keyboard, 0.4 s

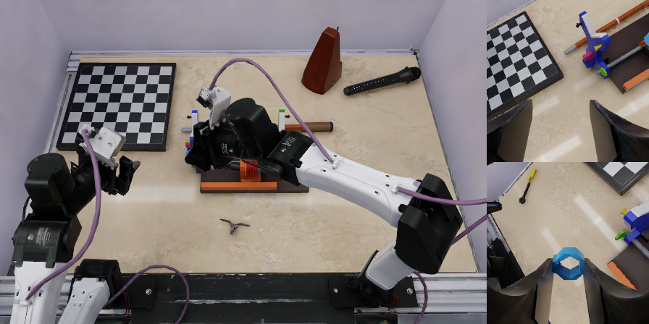R -112 728 415, -82 44 38, 55 41 73, 30. L -259 705 397, 39 30 87, 87 20 -45, 58. Camera 957, -1 88 48, 100 1 0

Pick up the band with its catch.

R> d21 r41 w16 i1 q2 j9 x11 L> d30 r5 s2 i9 e8 j1
